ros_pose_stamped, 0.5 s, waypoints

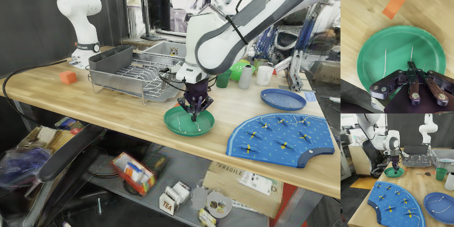R 669 177 16, 0 0 -100, -27 -96 0, 1. Camera 179 524 414, 75 -38 -54, -44 -90 2
pose: {position: {x: 0.6690, y: 0.1769, z: 0.0156}, orientation: {x: 0.991, y: -0.136, z: 0.000, w: 0.001}}
gripper: {position: 0.0012}

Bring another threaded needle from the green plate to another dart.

pose: {position: {x: 0.6640, y: 0.1744, z: 0.0851}, orientation: {x: 0.990, y: -0.144, z: -0.001, w: 0.002}}
gripper: {position: 0.0000}
